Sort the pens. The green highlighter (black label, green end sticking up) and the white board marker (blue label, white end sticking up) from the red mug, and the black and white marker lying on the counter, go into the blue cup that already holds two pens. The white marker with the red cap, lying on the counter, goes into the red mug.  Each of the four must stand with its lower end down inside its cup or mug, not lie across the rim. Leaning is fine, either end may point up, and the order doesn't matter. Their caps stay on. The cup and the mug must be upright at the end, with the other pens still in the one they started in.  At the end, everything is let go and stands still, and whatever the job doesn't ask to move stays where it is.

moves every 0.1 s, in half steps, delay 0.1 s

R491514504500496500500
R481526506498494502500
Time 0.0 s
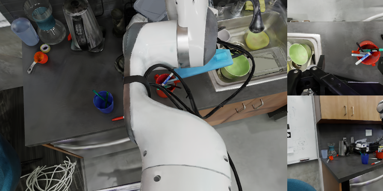C568 R542656335528596498405527483089e507586217

R460554514499484504482
R443578520497476507482
R422606526496464511465
R410622529495456515474
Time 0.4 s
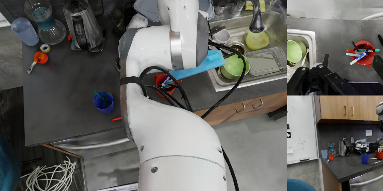C568 R537663337527596499406526476072e507586219

R404632530493448518468
R402634530494444520478
R403634532494444520484
R405634532494444520494
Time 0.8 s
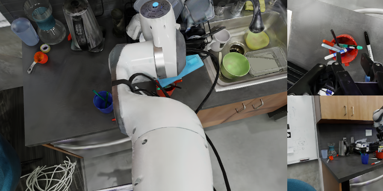C568 R522682341520598501414518452038e507585226

R414626528495452517500
R422620526497458515500
R439596519498470511500
R452578514498478509500
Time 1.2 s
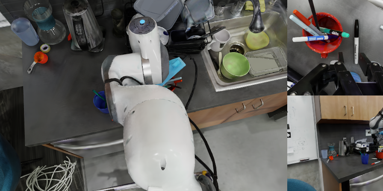C568 R509701345513599502427510433033e505586236

R471546510499488506500
R485522507501492506500
R493506504503496505500
R495498503503498505500
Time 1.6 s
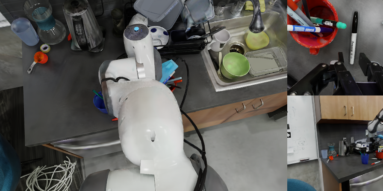C568 R505709347511599501431508428033e504587243

R496496501
R496496501
hold
hold
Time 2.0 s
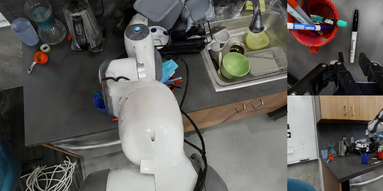C568 R504709347510599502431508428033e504587243

R499498496
R497498496
R497498495
R499498494
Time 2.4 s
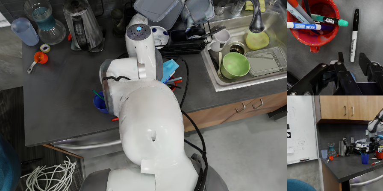C568 R504709348509600502431508428033e504587243

R499498496
hold
hold
hold
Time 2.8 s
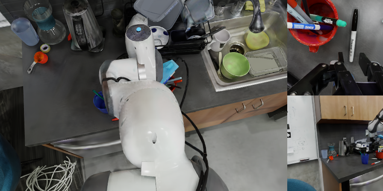C568 R504709347509600502431508428033e504587242

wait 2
R494516501498500500500
R486532501496500503500
R476556503495500507500
R471578506492500510500
R475592507491500508500
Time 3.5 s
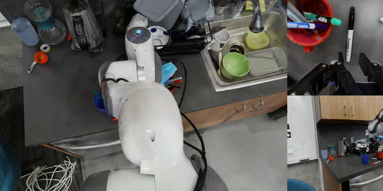C568 R502712346506600501431505428033e504587243

R480596510493500506500
R488586513
R494574511
R498560511
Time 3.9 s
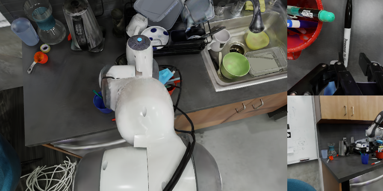C568 R499724346503600499430501428033e502589251

R498550509
R498540509
R497534507
R495528507
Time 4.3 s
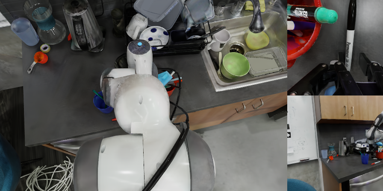C568 R499730346503600499430501428033e501590256

R495524507
R495520507
R495516505
R495514505
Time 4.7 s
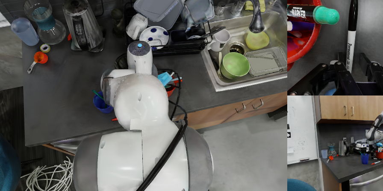C568 R499731346503600499430501428033e500591257

R495514505
R495512507
R497510507
R500504508
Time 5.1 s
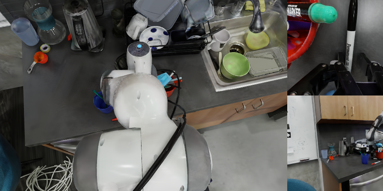C568 R499733346503600498431501428033e500591258

R502500508
R503500505
hold
hold
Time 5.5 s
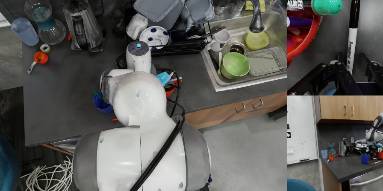C568 R498733347503600499431501428033e500592259

hold
R501500496
R501500496
R501500496
R501500496
R501500496
R501500496
R499500496
hold
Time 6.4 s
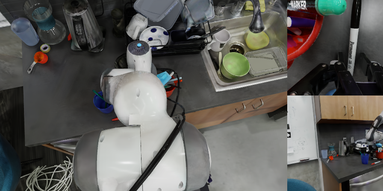C568 R499733348503600499431501428033e500592260

hold
hold
R500500498500500500467
R500500498500500500467
R499502496500500500471
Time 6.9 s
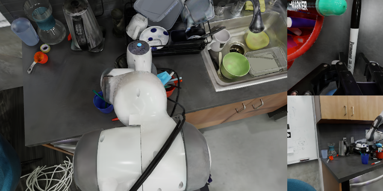C568 R499733348503600498431501428025e500592260

R497502496500498500480
R497500496500498500489
R497500496500498500490
R497500496500500500490
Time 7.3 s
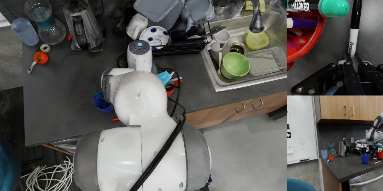C568 R499733348503600498431501428011e500592260

R497500496
R497500496
R497500496
R497500496
R497484496
R497468496
R492440489505508497490
R487414484511514496490
R474380471523530491490
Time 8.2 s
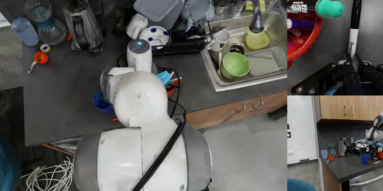C568 R499732347503600497431499428011e500592259

R459358451532544489490
R441344435540558488490
R431338424546566486490
R424338428550568486490
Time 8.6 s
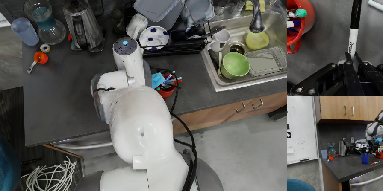C568 R492714344509599508417512445011e502587240

R423340436552570485490
R429354451547562488490
R436368468543556489490
R454394485533542491490
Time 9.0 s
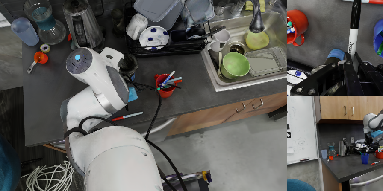C568 R477692336521595524407527477011e503586218

R467412501525532493490
R486440509518522496490
R499460515514514497490
R507474513510510498490
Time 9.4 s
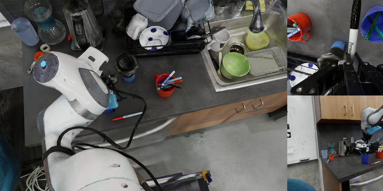C568 R471682334527592529405531492011e502587210

R508480511510508498490
R504480511510506498490
R504480509509506496490
R502484508508504498490
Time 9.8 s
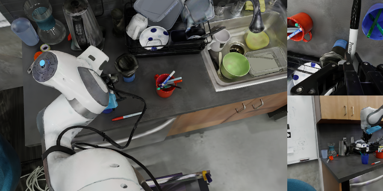C568 R471681334528591530405531495011e502587210

R501488504
R502492502
R502496500
hold
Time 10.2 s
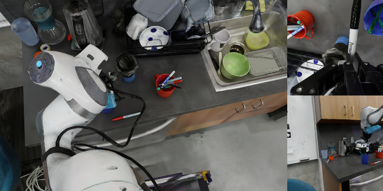C568 R471679335529590532405532497011e502587209

hold
hold
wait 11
R499498506508504500490
R500494512519510502490
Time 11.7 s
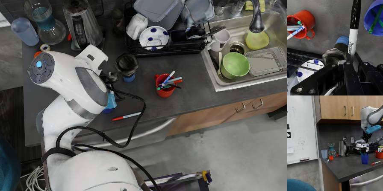C568 R472679335529590532405532498011e501587209

R500492520533520503490
R499490525544524505490
R501490522548528506490
R502492518551528508490
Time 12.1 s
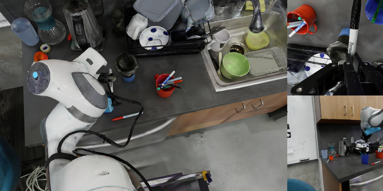C568 R472678338533585542406531511011e499588207

R501492516549526508490
R501492516549526508490
R501490516546524507490
R501490516544524507490
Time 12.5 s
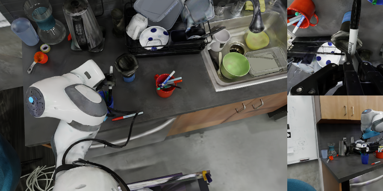C568 R472678341538573557408523531011e493589203

R500492518542524508490
R498494519542522508490
R496496519540520508490
R494498520538518508490
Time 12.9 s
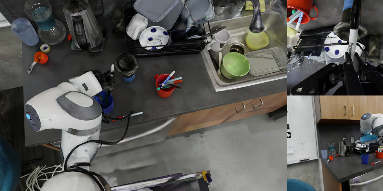C568 R472678344545561565413514547011e484592201

R493500518532514508490
R491502516528512506490
R486510509520506506490
R481516506511502506490
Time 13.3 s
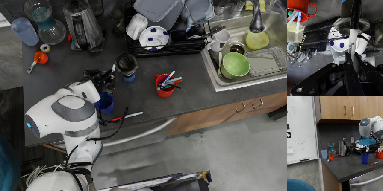C568 R473679345550552569417505556011e477594201

R475526497507498505490
R471536490505498505490
R470546484503496505490
R470550482503496505490
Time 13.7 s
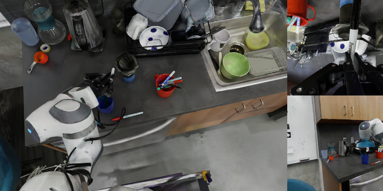C568 R472684344551549570418503557011e473595202

R470552482501496506490
R468552482501498506490
R466552485501498506490
R466554485501498506490
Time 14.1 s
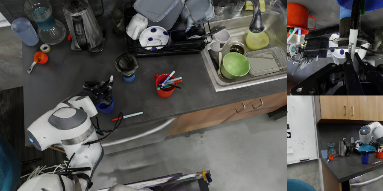C568 R469692340551548571418503557011e470596202

R467550487499498506490
R469546486500498508490e500492529
R469538490500498508490
R472534492499498506490
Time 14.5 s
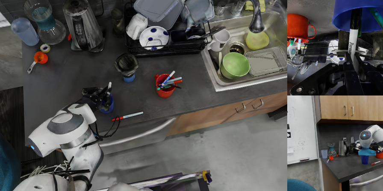C568 R467699337551548571418503557011e468597204

R474528495499498506490
R475522497499500506490
R477514499499500506490
R478508503499500506490
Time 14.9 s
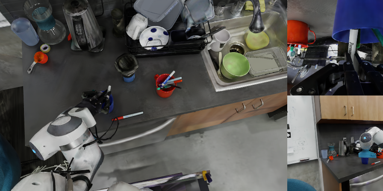C568 R466703335551548572417503556011e467596206

R478504504499498506490
R478502504499498506490
R478502504499498506490
R478502504499498506490
R478500504499498506490
